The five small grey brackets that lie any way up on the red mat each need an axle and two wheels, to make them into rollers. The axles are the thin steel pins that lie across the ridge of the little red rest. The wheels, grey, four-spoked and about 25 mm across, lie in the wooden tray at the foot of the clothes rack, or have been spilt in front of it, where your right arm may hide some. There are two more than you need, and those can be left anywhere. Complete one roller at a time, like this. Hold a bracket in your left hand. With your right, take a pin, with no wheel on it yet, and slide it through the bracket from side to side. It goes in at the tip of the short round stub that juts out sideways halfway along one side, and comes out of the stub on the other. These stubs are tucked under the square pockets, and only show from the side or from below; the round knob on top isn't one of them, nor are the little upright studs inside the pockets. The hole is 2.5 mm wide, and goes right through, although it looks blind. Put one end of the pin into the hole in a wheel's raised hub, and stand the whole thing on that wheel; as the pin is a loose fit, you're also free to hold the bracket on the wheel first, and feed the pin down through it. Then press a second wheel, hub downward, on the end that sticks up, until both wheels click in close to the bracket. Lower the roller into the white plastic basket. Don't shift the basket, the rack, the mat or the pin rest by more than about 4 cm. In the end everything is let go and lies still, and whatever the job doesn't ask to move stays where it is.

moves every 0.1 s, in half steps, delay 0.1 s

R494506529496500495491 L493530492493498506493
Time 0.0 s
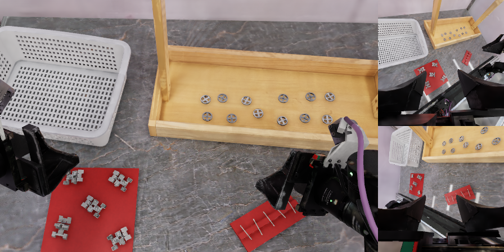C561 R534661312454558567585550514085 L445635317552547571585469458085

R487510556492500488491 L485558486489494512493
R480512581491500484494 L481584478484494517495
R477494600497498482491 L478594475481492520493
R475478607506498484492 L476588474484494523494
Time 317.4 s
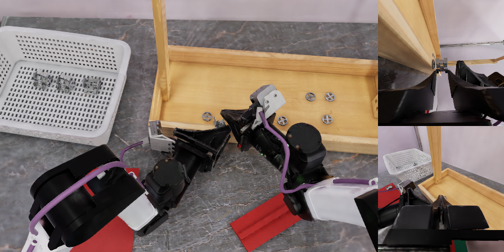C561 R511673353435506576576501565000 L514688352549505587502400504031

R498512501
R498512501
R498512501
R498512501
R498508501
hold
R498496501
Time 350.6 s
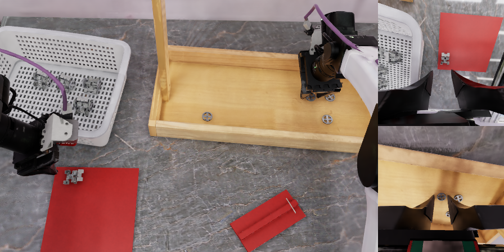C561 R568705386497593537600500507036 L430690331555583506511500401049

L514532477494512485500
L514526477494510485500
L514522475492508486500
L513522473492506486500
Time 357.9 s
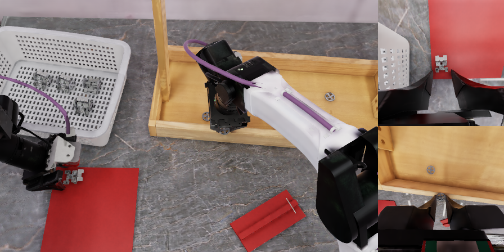C561 R512692357498594534600500507024 L431704327560580501504498400049

R491496505506502500490
R495496504
R501496504
R503496503
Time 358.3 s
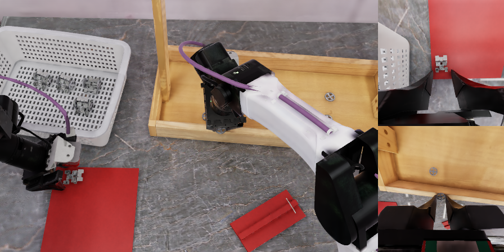C561 R510692357497593537600500507024 L431704327560580501504498400049

R504496501
R504496501
R504496499
R502496499
R502496499
R502496499
R502496499
R502496499
R502496499
R502496499
R502496499
hold
R502496499
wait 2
R502496501500500500515 L500500500500500500460
R501496502500500500515 L500502500500500500460
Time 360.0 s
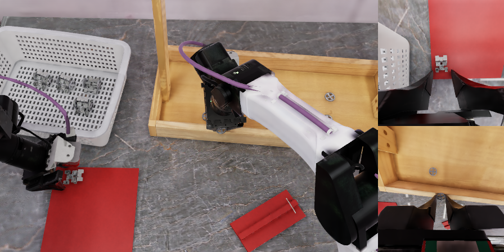C561 R511692357498593537600500507024 L431704327560580501504498400043

R501496502501500502514 L500502500500500500463
R499496502 L500502500500500500470
R497496503 L500496500500500500470
R495498504 L500490500500500500470
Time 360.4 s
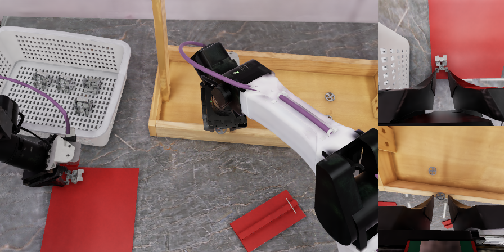C561 R511692357498593536600499507038 L431704327560580501504498400031

R495488504 L502490499500488500490
R497478503 L501492498500476500490
R497466503 L501494496500464500490
R498460499 L500496500500458500490
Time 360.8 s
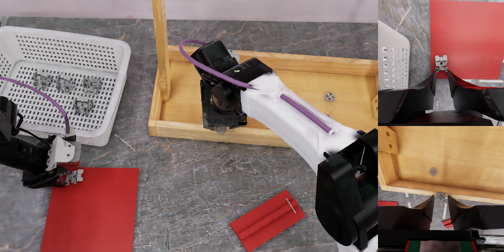C561 R510690357498593537600500507038 L431703326560580504510498400031

R519478474491492498500 L500498508500460500490
R539500449484486494500 L500498513500462500490
R558518427477480492500 L498500515502466499490
R550530435477482494500 L500500513502476499490
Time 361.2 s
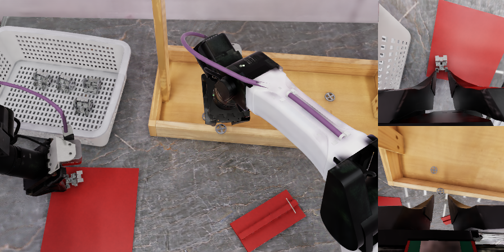C561 R512685355497593537600500509038 L431703325558580514528497404031

R552538435474482495492 L498502513502486501490
R549542433474478495492 L498506515502492501490
R557546419469474494494 L497510511
R544536435476480497500 L498510509
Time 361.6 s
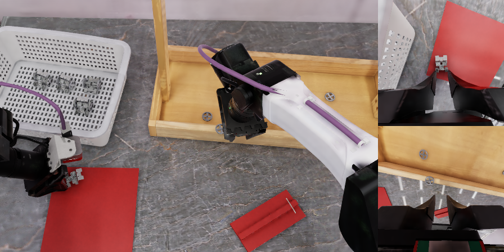C561 R520688346498596528599497516031 L431703326557580519535497407031

R542532436476478497494 L498508507
R545534433474478497494 L498506509
R557542419469474494500 L498506507
R547538432474480497500 L498506507
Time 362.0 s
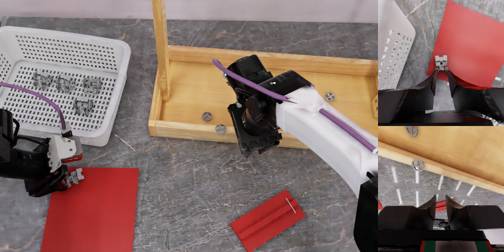C561 R527690338498598520597497525025 L431703327557580520536497407031

R547536432474478497495 L499506504501500502516
R548536428472476498495 L499506502499500502516
R556542415468474497500 L500506500499500502515
R558550414467476495500 L499506498
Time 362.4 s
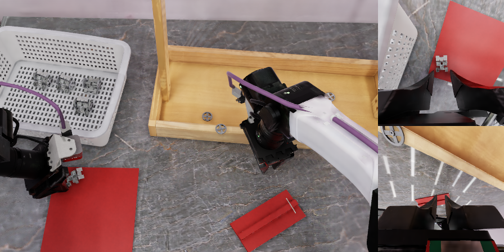C561 R535694330500599512594496534021 L431703327557579521536498407044

R552554420470478496500 L498506499
R540552430472480498500 L498506499
R523540450479486500500 L498490499
R510528470486490502500 L498478499
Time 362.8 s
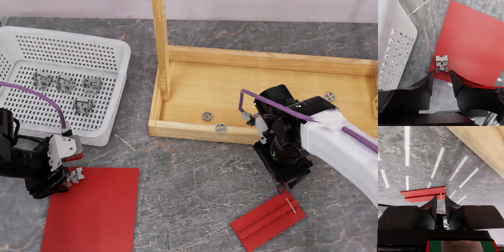C561 R543699321503600502591497542021 L431704328557579521537498407045

R503518480491494505500 L498468499
R501518481491496505500 L496460501
R501518481491498505500 L496456507
R501518481490498503500 L496454507
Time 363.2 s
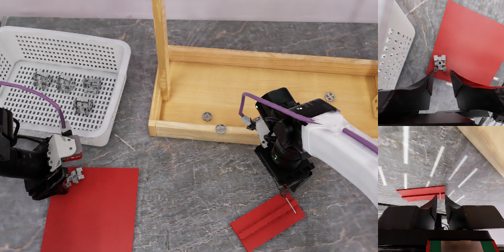C561 R543700320503600501590497544021 L431703326557580519537495407045

R499516484490498503500 L497460505
R499512490494498502500 L499472504502500506500
R500510494 L502484508502500508500
R501510496 L503488510503502510500
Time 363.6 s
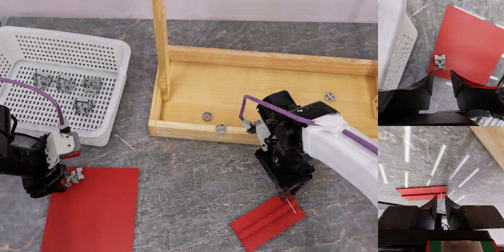C561 R543701318501600498589500545021 L431700326557580519537495407045

R501506498 L503486510502502508500
R500506500 L497486511504500507500
R500506500 L496484514506500505500
R500504500 L496484514506500505500
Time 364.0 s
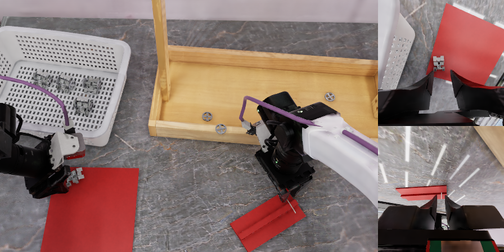C561 R543701318501600498589500545021 L432701326555582517536495407045

R499504498 L496482514507500502500
L497484511505500503500
L498488507
L499490502
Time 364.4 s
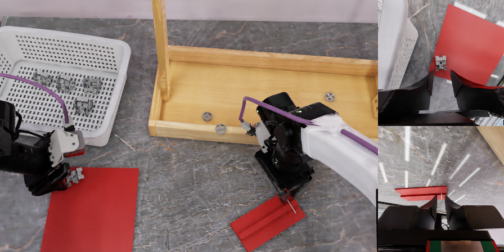C561 R543702318501600497589500545021 L432700327554582518537497407045

L500494500
L501496498
hold
hold
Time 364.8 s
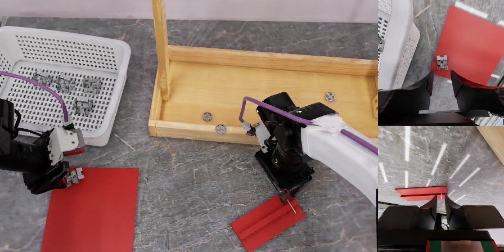C561 R543702318501600497589500545021 L431699328554582519537498407045

hold
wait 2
R502500501 L500498500496484499500
R502502501 L500494500491470496500
R501504502 L499492502488456495500
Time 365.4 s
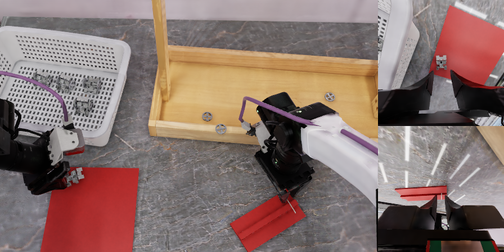C561 R543702318501600497589500545021 L432698328553582519539496408045

R498504501500502500500 L497492503486448494500
R498506501 L496498501484444494500
R499506502 L498502499481444493500
R501508502 L498506494481442493500
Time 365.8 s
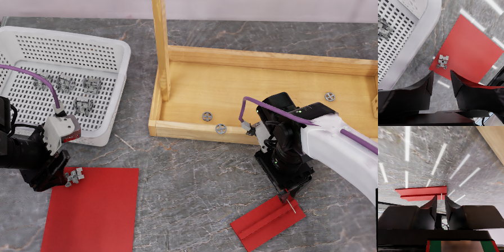C561 R543702318501600497589500545021 L431695329550583527559490420045

R500508500 L499506496481442493500
R500508500 L497504497481442493500
R500508500 L496502501481442493500
R500508500498504501500 L494504502482440495500
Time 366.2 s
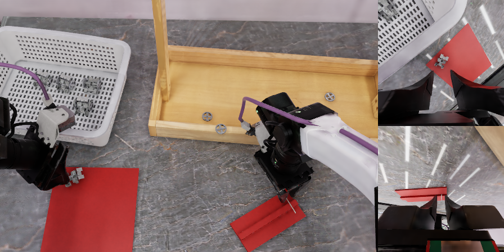C561 R543703318501600497589500545021 L431694330544584532577482439045

R500508500 L496504501484440494500
R500508500 L494502502484440494500
R501506502 L494502502484440494500
R501506502 L492504502484440494500
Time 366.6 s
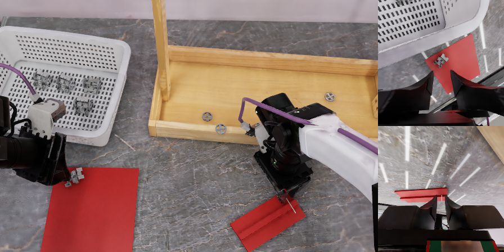C561 R543704318502600496589500545021 L430692330537586535590476464045

R502506501 L495504504484442496500
R502506499 L493502504484442496500
R502506499 L493500504484440496500
R501508498 L491498505484440496500
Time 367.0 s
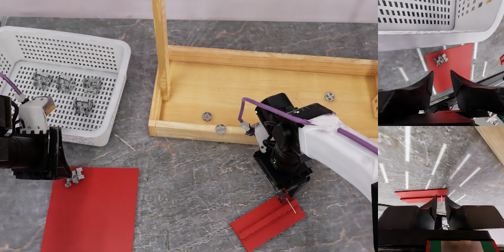C561 R543704318501600497590500545021 L429692330530588537595471492045

R502508499 L489496505484440496500
R503508497 L489498505486440496500
R503508497 L488500508486440496500
R503508497 L490504509487440498500
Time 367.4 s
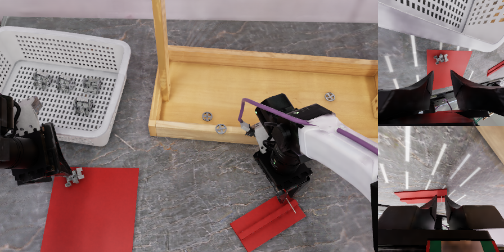C561 R543704318501600497590500544021 L427692330522591536593470520045

R502506499 L490508509485440498500
R502506499 L490510509485440498500
R502508499 L488512510484440496500
R502506499 L488516508484440496500
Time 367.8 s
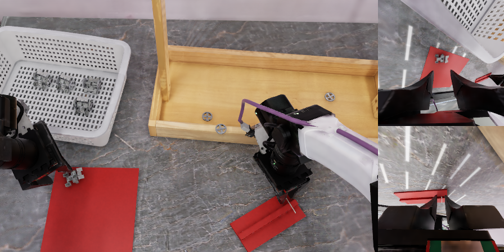C561 R543705318501600497590500544021 L426692330515593534583470546045

R502506499 L490520507482440497500
L490522507480440497500
L490522507480440497500
L489522505481440499500
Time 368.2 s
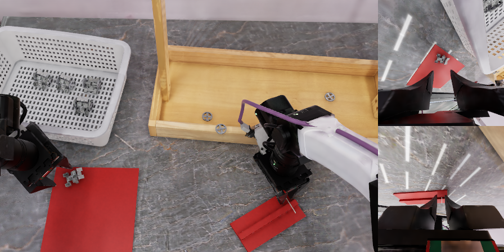C561 R543705318501600497590500544021 L425694330509595529567472569045

L488522503481440499500
L488524503481440499500
L488524503481440499500
L488524501481440499500
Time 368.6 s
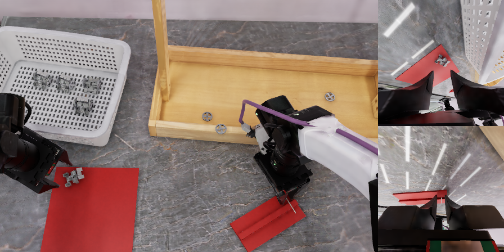C561 R543706318501600496590500544021 L424695329504597523545477586045

L488524501481440499500
L487524500479440500500
L487524500479440498500
L487526498479442498500
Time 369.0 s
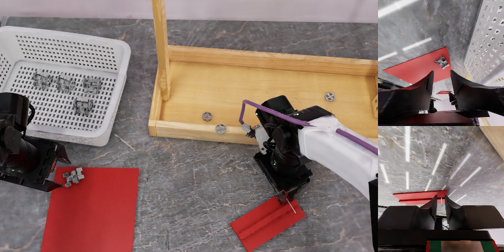C561 R543706318501600496590500544021 L424697329502599516519484597045

L489526497479442498500
L486526496477440500500
L486524496477440500500
L486524494477440500500
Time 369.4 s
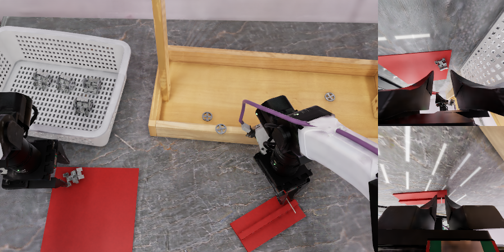C561 R543706318501600496590500544021 L423699328502600508492492599045

L487526491477440500500
L487524491480456502500
L487520491484472503500
L490516493488486503500
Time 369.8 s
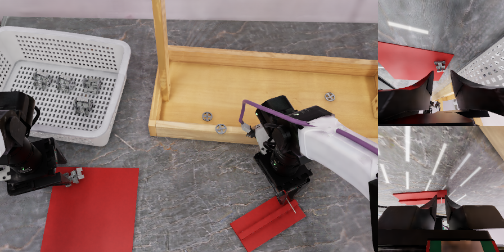C561 R543706318501600496590500544021 L423701328502600502469499595045

L490516493490492503500
L491516492492496502500
L491516490492496502500
L493514492493498504500
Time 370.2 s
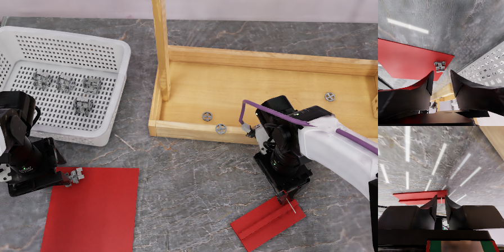C561 R543706318501600496590500544021 L423701328502600501465500594045

L493510492
L494506493
L494504495
L497502497
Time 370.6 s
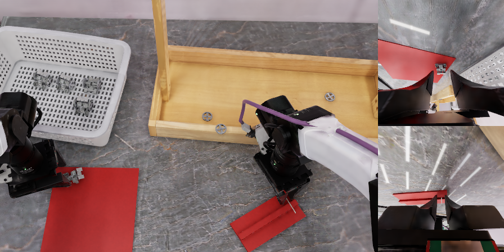C561 R543706318501600496590500544021 L422702327501600498464502593045

hold
hold
hold
hold
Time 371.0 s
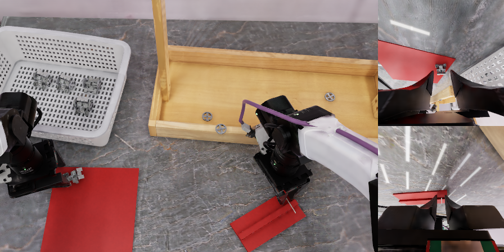C561 R543706318501600496590500544021 L422702327501600498464502593045

R500500500500500500479 L499498498504516501500
R500500500500500500479 L502494499509532502500
R500498500500500500489 L502492499514546504500
L501488502518554505500
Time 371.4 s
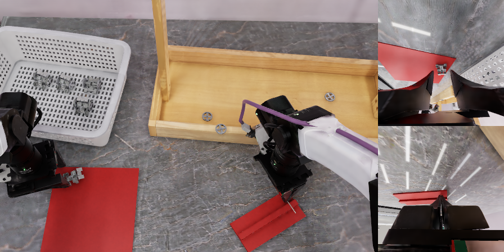C561 R543706318501600496590500544000 L422702326500600498472502596045

L501484504521558506500
L500480508524560505500
R499496502 L501480510524562505500
R497492505 L500482508525562507500
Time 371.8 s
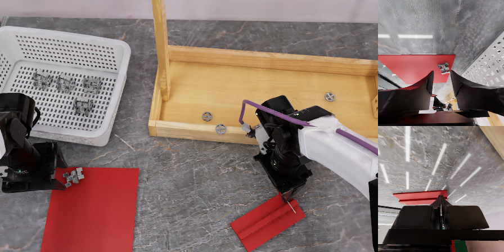C561 R543706318501600496590500544000 L422701327499600504493496600045

R497480505 L503482510525564507500
R497470505 L503482512527564507500
R496456509 L504480513526564505500
R496446509 L504480515526564505500
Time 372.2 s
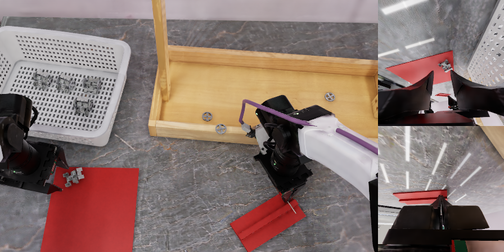C561 R543705318502600496590500544000 L422699327499599512524488596045

R490442515517498510500 L506480515528564504500
R483440522530496518500 L508480514528564502500
R477436528543494527500 L510478514528564502500
R474438533551492531500 L509476518527564500500
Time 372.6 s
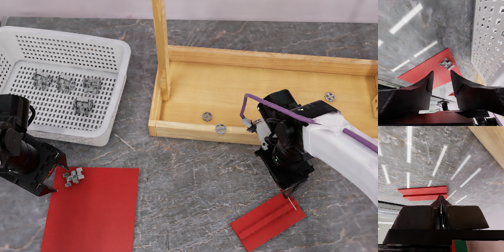C561 R543700319498600500590501544000 L422698328499598518546484587045

R471444542553490532500 L509478518529564500500
R468450547556488534500 L509478516529564500500
R465450552558488533500 L509478516529564500500
R463446552558488535500 L509476518529564500500
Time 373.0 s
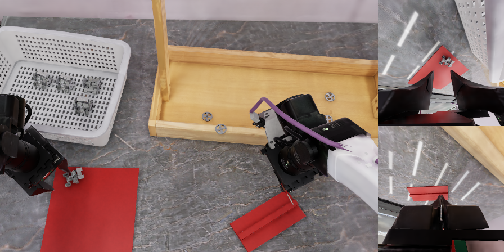C561 R540693320484597520589505546000 L423696328504597524568479570045

R462440557561488536500 L510476520531564499500
R461436559563488536500 L512476519531564499500
R461434559565488535500 L512476519532564501500
R459430560565488535500 L514478521534566501500
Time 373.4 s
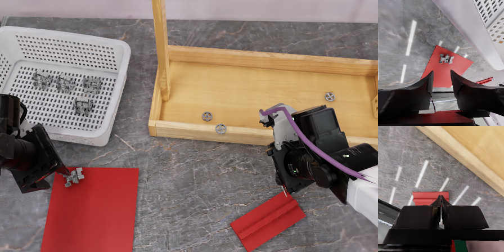C561 R537689323470587540586507550000 L425694328510595529584476548045

R460424562567488537500 L514484521533566499500
R460420562567488537500 L514490519533566499500
R460416562569486536500 L513492521533566499500
R457412560569486538500 L513494521533566499500
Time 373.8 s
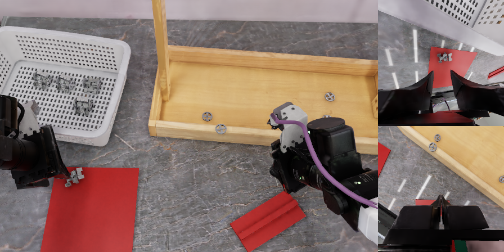C561 R534684327455568558583509555000 L426694328519593532595475518045

R459408560571488537500 L513492523533566499500
R459402558572488539500 L515494523533566499500
R460394555572490539500 L514498521532566497500
R460386555574490541500 L516502520532566497500
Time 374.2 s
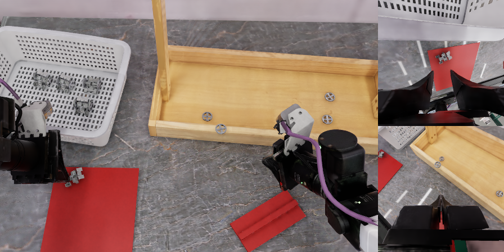C561 R531681331445550567580508559000 L427694328525591533597476493045

R459390554574490541500 L514504519530566497500
R461398553572490539500 L516504520530566497500
R461412551560492533500 L516502520528560496500
R462414549551494525500 L516500518527552494500
